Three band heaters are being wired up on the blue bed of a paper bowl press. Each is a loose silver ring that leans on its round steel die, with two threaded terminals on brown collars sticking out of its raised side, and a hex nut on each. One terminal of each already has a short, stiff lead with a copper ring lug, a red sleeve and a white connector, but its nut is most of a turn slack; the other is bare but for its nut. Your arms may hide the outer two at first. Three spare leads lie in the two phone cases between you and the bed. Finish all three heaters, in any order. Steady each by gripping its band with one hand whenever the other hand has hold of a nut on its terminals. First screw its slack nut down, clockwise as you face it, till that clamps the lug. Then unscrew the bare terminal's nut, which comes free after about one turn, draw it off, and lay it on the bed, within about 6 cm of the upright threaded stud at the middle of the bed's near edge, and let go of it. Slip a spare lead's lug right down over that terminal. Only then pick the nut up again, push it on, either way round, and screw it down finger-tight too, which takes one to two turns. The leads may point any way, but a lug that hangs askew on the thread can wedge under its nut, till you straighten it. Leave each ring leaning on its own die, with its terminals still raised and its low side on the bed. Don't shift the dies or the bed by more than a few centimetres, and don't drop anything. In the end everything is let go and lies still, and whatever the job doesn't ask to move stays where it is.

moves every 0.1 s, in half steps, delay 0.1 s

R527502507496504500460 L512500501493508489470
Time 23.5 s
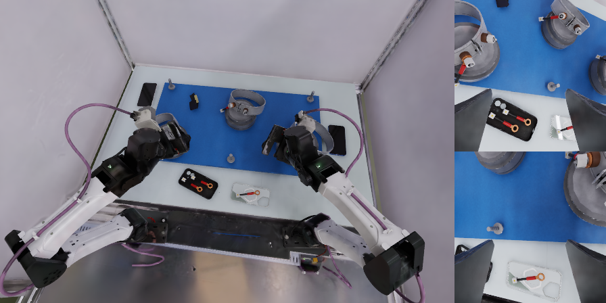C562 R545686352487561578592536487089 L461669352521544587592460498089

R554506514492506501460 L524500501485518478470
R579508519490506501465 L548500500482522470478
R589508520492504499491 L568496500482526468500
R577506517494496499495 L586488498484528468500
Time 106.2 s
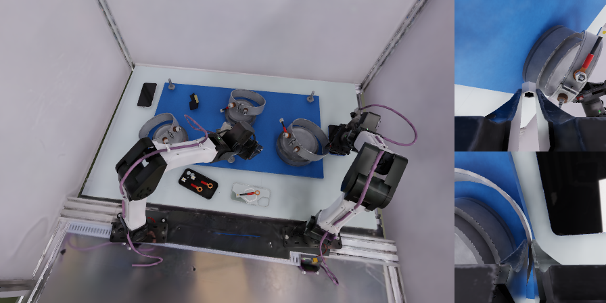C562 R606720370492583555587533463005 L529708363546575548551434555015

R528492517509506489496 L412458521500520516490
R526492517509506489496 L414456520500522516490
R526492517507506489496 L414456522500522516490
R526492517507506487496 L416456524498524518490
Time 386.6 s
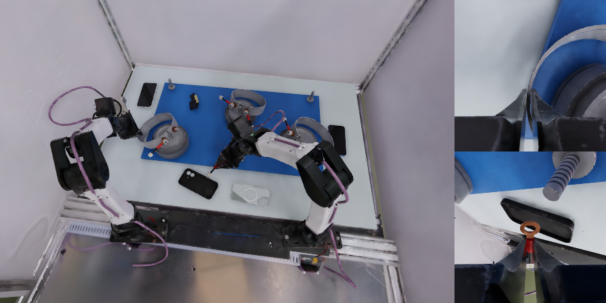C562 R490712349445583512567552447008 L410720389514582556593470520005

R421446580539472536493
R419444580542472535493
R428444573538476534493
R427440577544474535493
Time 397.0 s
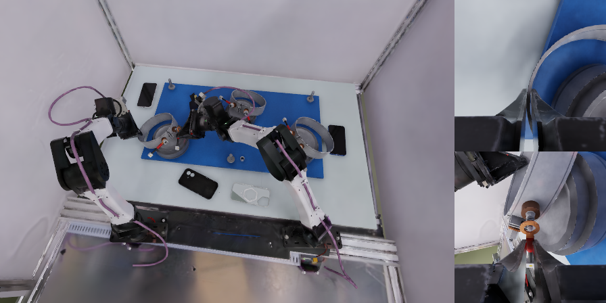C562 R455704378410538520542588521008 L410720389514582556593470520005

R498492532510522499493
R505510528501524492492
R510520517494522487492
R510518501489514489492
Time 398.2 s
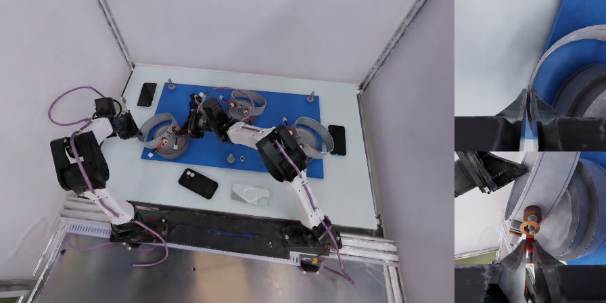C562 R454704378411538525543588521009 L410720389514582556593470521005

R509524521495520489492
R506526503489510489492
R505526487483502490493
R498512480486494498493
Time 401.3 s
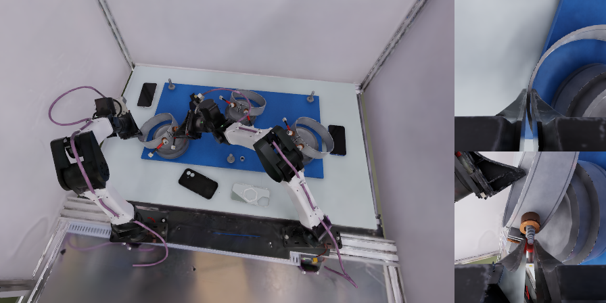C562 R451706379412540527545587518009 L410720389514582556593470520005

hold
hold
hold
R500500500502500500520
R500500500502498500520
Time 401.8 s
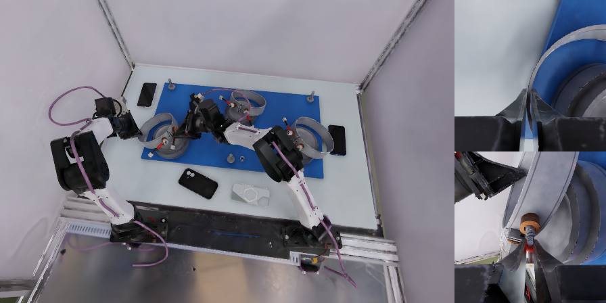C562 R451706379412540527545588517009 L410720389514582556593470520005

R500500500500498500519
hold
R517504494
R531498492498500498500
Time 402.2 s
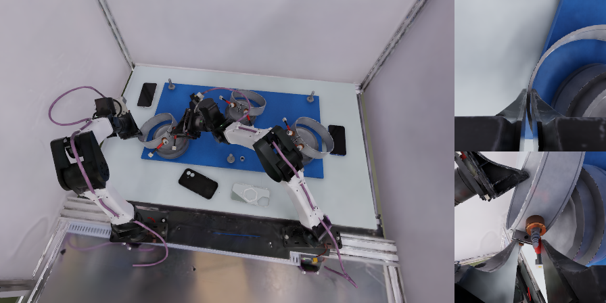C562 R451704379412539527544588518028 L410720389514582556593470520005

R557492485496500486500
R582484478493500477500
R602464474492500467500
R612448473493500463500
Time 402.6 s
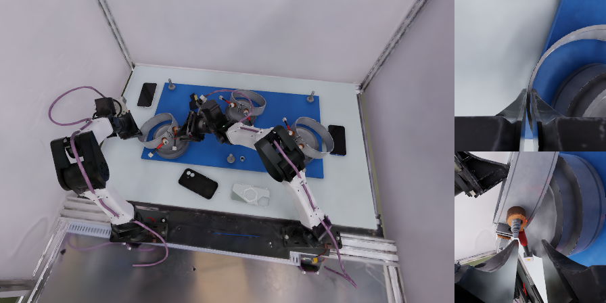C562 R457706378415546526551585515028 L410720389514582556593470520005

R605456469495498462500
R610482463489500459500
R616504460485502456500
R624510459482504454500
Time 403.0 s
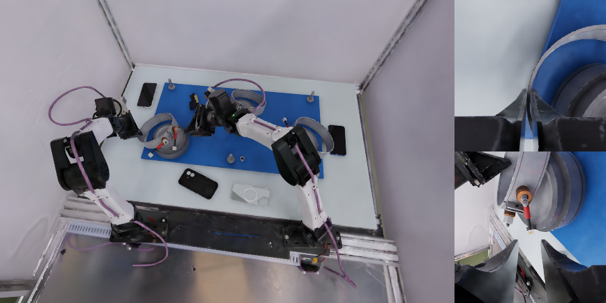C562 R469699376423558526562577514028 L410720389514582556593470520005

R630506458482508454500
R630498458485508456500
R629498454485510458500
R631506452483510456500
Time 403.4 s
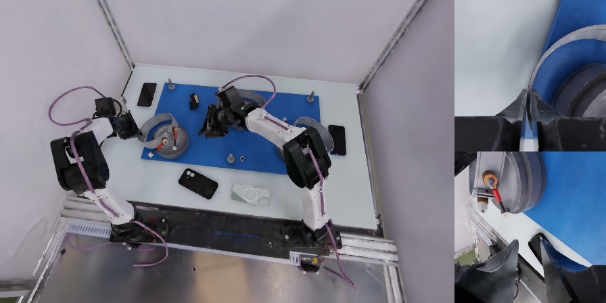C562 R483698374435571526575566508028 L410720389514582556593470520005

R633514450480512452500
R621518449480510454500
R623522447478512450500
R625518447476512449500
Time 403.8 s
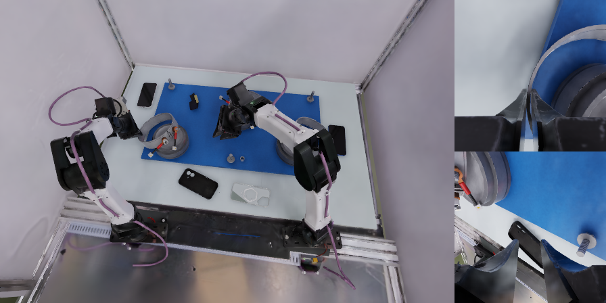C562 R497700372450583525586552500028 L410720389514582556593470520005

R621516449475514445500
R618508456477516442500
R612516456475518445500
R611534452471522447500
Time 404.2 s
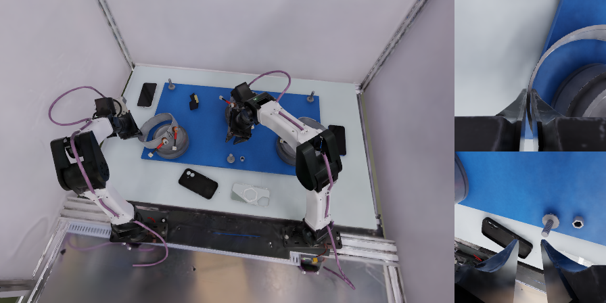C562 R509701369470593521594532491028 L410720389514582556593470520005

R595562448464524452500
R573576453463526458500
R553580455464526466500
R541566459468522472500
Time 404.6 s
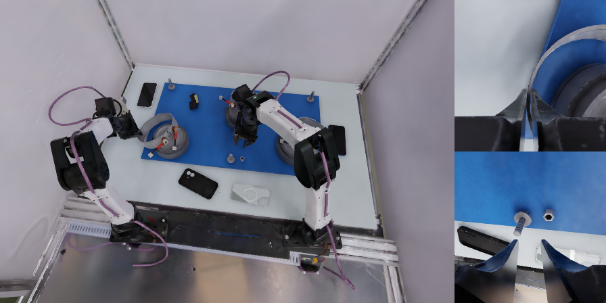C562 R516710366488599512596515478028 L410720389514582556593470520005

R532548462475520477500
R526536465480516480500
R522532467482514482500
R522530467482514484500
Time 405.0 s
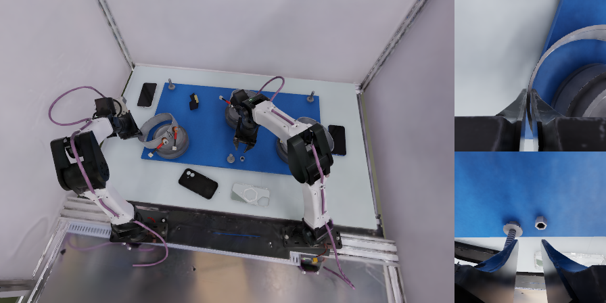C562 R517714366492599509595510472028 L410720389514582556593470520005

R520528469482512484500
R519528470484512486500
R517528470484510486500
R519524470486510486500
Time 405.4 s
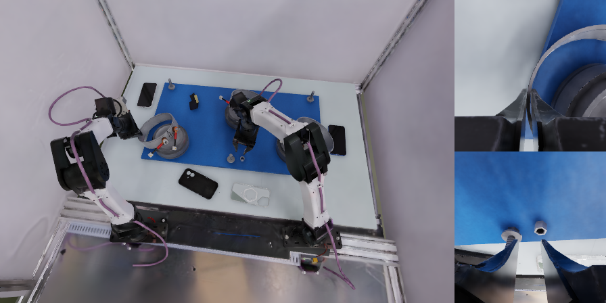C562 R517718365494600506594508467028 L410720389514582556593470520005

R519518472486506486500
R521514473488506487500
R521512473488504487500
R523510473488504487500
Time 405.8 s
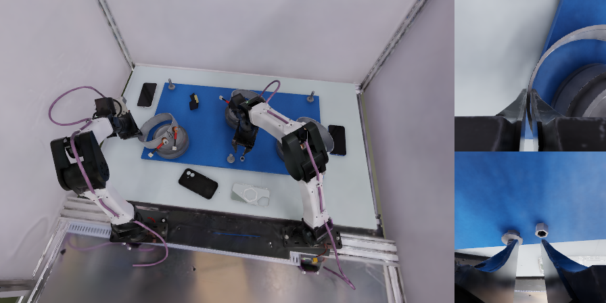C562 R516719365494600505594507465028 L410720389514582556593470520005

R523508473488502487500
R521508473489502489500
R519508474489502491500
R514506480491500493500
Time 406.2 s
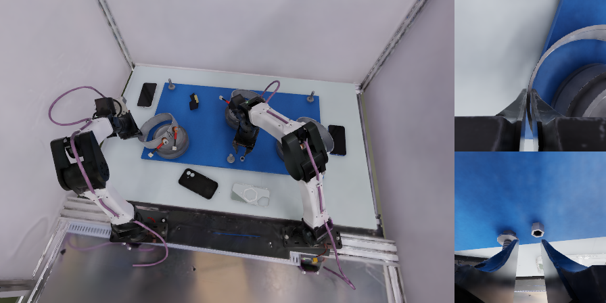C562 R518719364498600503593503464028 L410720389514582556593470520005

R510506485493500495500
R507506489
R503504494
R502504498
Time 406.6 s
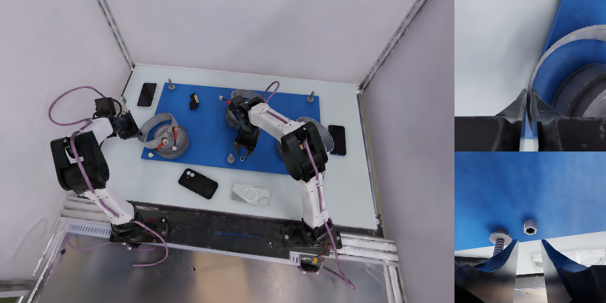C562 R519719362500600501593500464028 L410720389514582556593470520005

hold
hold
hold
hold
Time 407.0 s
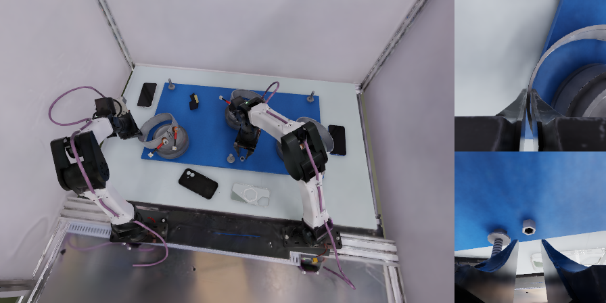C562 R519719362500600500593500464028 L410720389514582556593470520005

R500502502502512502500
R502502502502522502500
R500502500502532502500
R495496505504536503500
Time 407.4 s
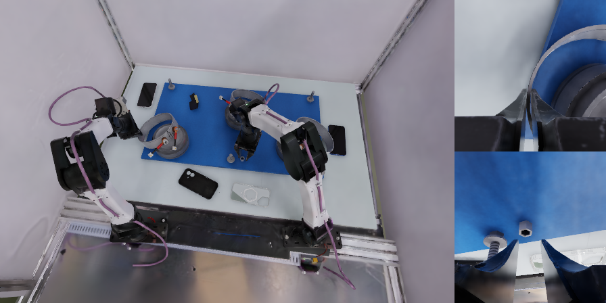C562 R520722360502600497591497458028 L410720389514582556593470520005

R491498511507528505500
R491498513509518505500
R492498515509510507500
R492500515509506507500
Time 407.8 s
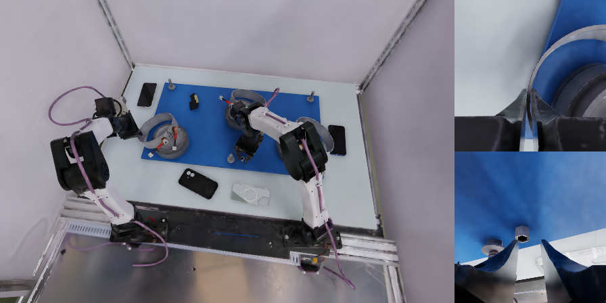C562 R520724359502600496586496449028 L410720389514582556593470520005

R492506515509504507500
R492510515509504505500
R492516515509502505500
R492516515509502505500
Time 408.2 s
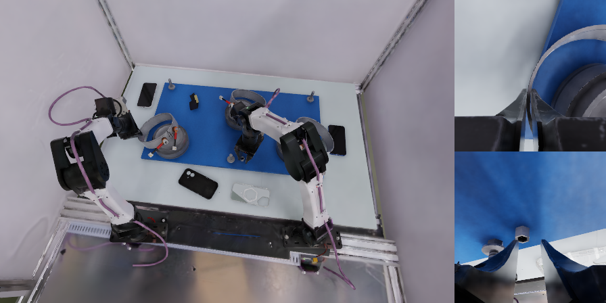C562 R520724359502600497586497449028 L410720389514582556593470520005

R492516515509502505500
R492514517507502505500
R492516517506502503500
R492516517506502503500
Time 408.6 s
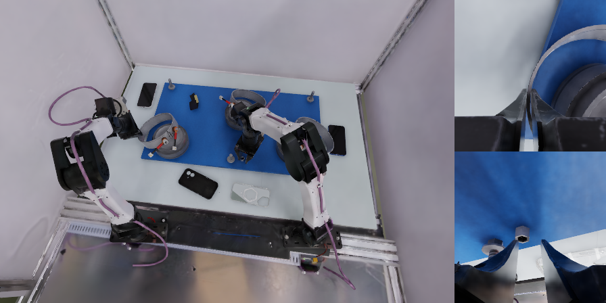C562 R520724359502600498586498449028 L410720389514582556593470520005

R492514515506502503500
R494516517506502503500
R494516517506504503500
R494516517506504503500
R492516515506502503500
R492516515506502503500
R492516515506502503500
R494516517506502503500
R494516517506504503500
R494498517506504503500
R492480515506502503500
R488476514506502503500
R486472514506502503500
R488480514506502503500
R490488515506502503500
R490496515506500503500
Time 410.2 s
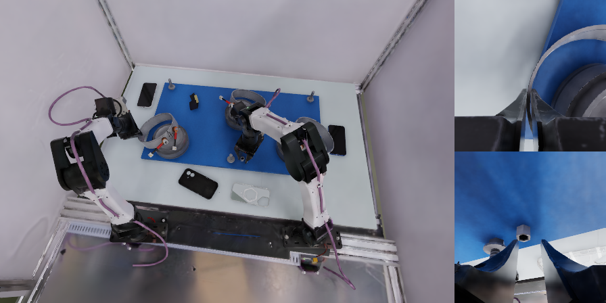C562 R520723359501600498585498448028 L410720389514582556593470520005

R490500515506500503500
R490506515506500503500
R491512513506500503500
R493516511
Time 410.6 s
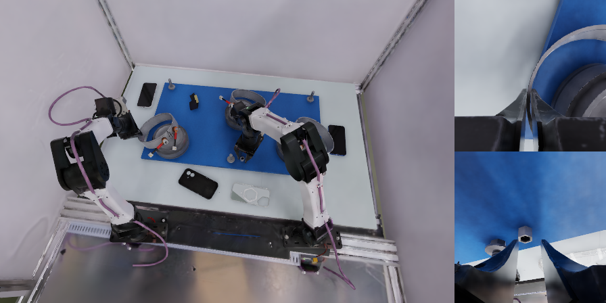C562 R519724360501600499585499448028 L410720389514582556593470520005

R495512509
R493506509
R493502509
R493500509
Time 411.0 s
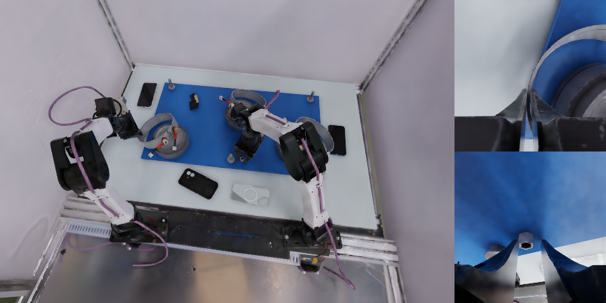C562 R519726360501600499585499448028 L410720389514582556593470520005

R495500507
R495498507
R497498506
R498498504
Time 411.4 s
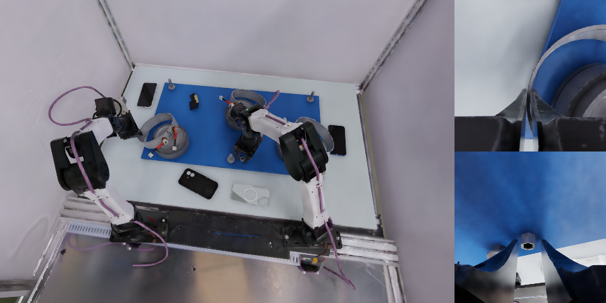C562 R519726360500600500585500448028 L410720389514582556593470520005

R498498504
hold
hold
hold
R500498500500500500472
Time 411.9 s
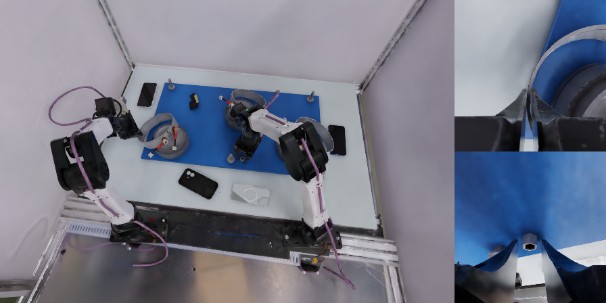C562 R519726361500600501585500448028 L410720389514582556593470520005

R500498500500500500472
R500498500500500500483
R500498500500500500486
R500498500500500500486
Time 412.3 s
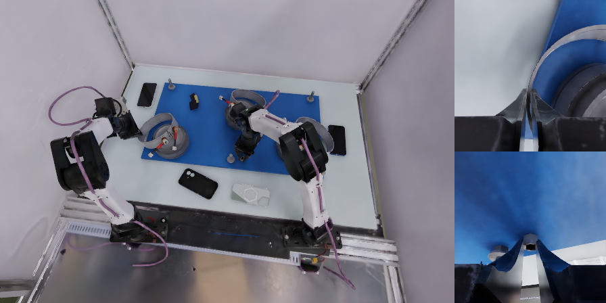C562 R519726361500600501585500448016 L410720389514582556593470520005

R500498500500500500486
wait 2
R500496500
R500492500
R500474500
R500454500
R498434504504494516490
R495420511510486531490
R489406511515480544490
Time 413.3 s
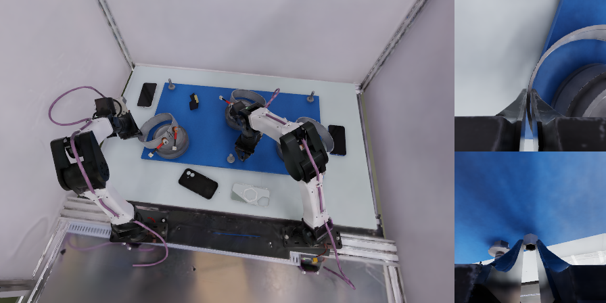C562 R518723360499600500586501449016 L410720389514582556593470520005

R483392512520474552490
R468390518523472556490
R450396520525468557490
R428408523525466557490
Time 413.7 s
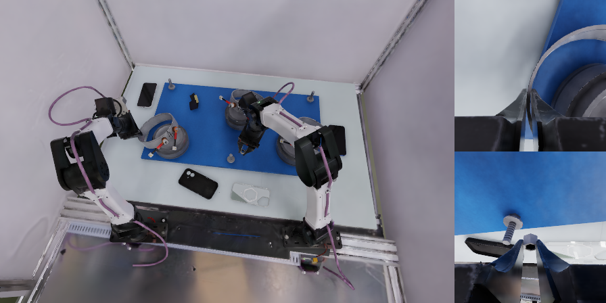C562 R517710363478597507588523457016 L410720389514582556593470520005

R413410527527464559490
R399414534531468559490
R390412541535470558490
R398420542532474551490
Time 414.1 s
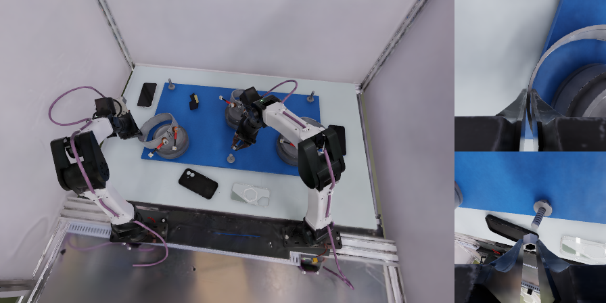C562 R508704365459590510585542468016 L410720389514582556593470520005

R421432532548444532490
R446448523564414516490
R468466516579388501490
R477480513586376494490
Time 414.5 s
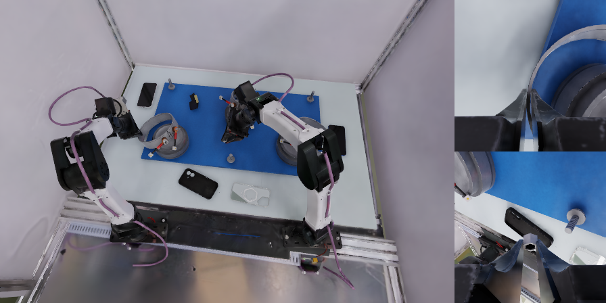C562 R500698368448584516585552503016 L410720389514582556593470520005

R483486510589370489490
R487488508593366485490
R487484512595364485490
R488480514597364484490
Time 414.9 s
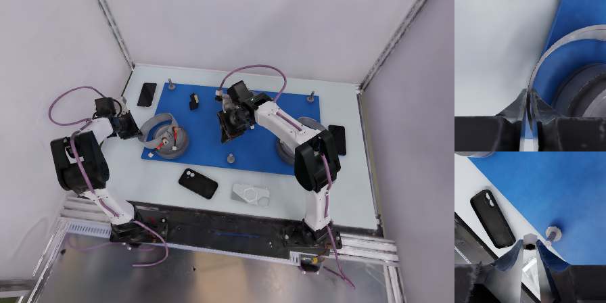C562 R499699367446583514562528573016 L410720389514582556593470520005

R490476517599366484490
R492472517599368484490
R494468515601366486490
R490460517603366488490
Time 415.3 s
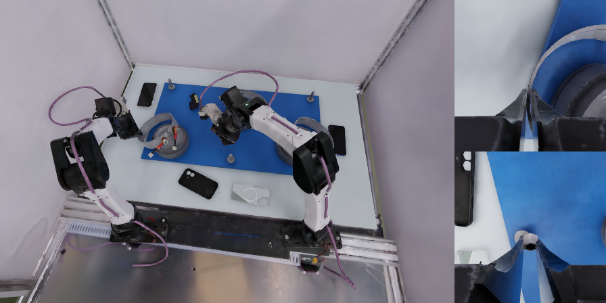C562 R500702367448585511508492599016 L410720389514582556593470520005

R486454520604366492490
R483452522604366492490
R451452530587396506490
R420450538571426520490
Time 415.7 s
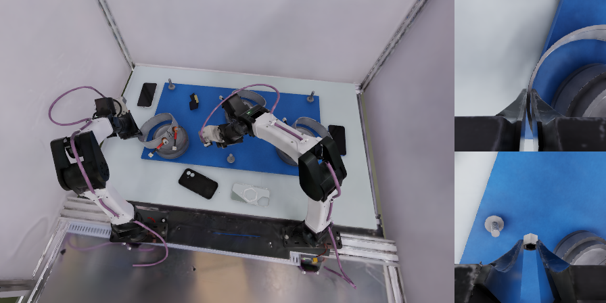C562 R500701368447584512458462582016 L410720389514582556593470520005

R398448542554452532490
R386458540543466539490
R381474536533472540490
R379490535527474541490
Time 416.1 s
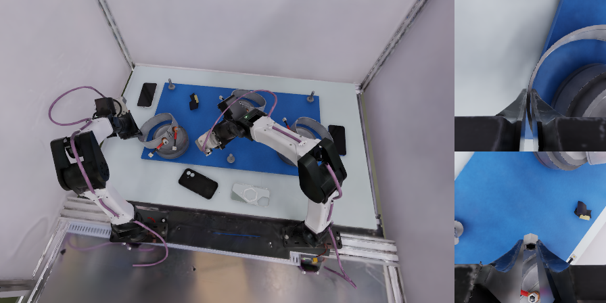C562 R488697374436574520450440563016 L410720389514582556593470520005

R381498530527476543490
R386492528527478543490
R398482524527480543490
R414476520523482538490
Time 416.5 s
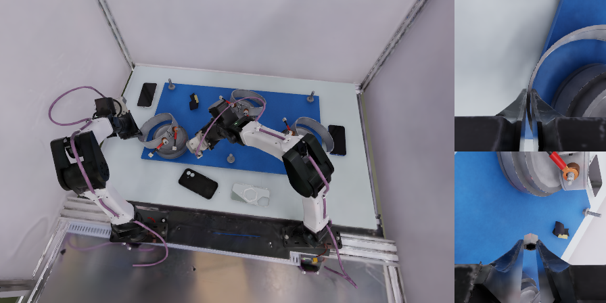C562 R475701378427564522454429554016 L410720389514582556593470520005

R427476515523482538490
R439478509520484536490
R444480505520484536490
R448480502518484532490
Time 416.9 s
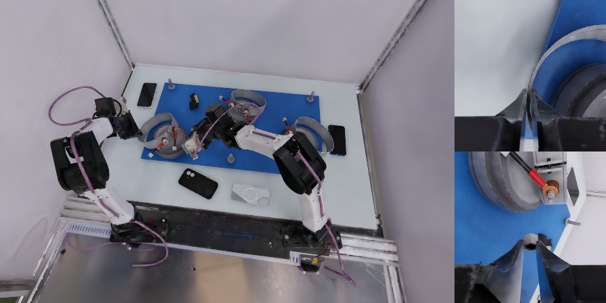C562 R468702380419553525461420545016 L410720389514582556593470520005

R452478500518484530490
R460474499513486527490
R463476496511488521490
R465478494506488517490
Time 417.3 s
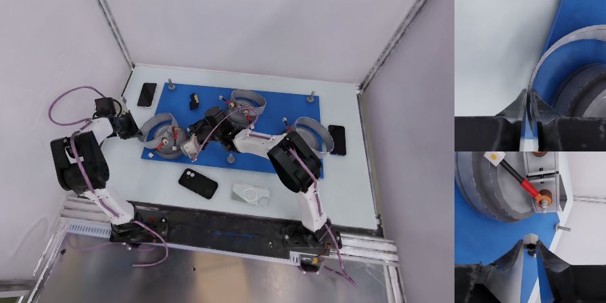C562 R465702382416547526465415541016 L410720389514582556593470520005

R465484494506490515490
R465484494504490514490
R469478496506490513490
R474470499506490513490
